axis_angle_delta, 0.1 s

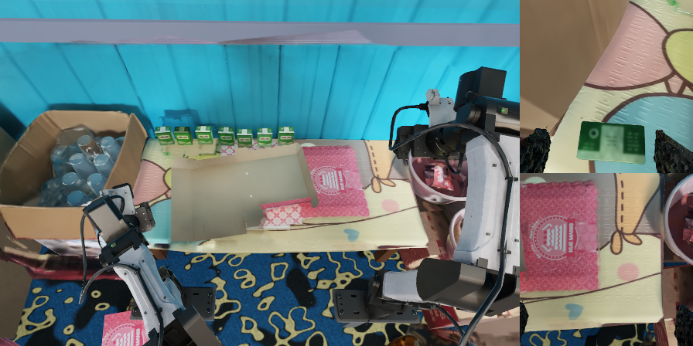R 277 -310 318, 47 -1 -88, -3 -100 0, 94. L 210 389 109, 69 29 -66, 36 -93 -3, 68. Camera -147 49 854, 55 -1 -83, 1 -100 1

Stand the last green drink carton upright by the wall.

right position: 0.0 0.0 0.0; gripper: 9.4
left position: 0.5 -0.6 -0.2; rotation: -0.32 -0.57 -0.76 2.8; gripper: 6.7
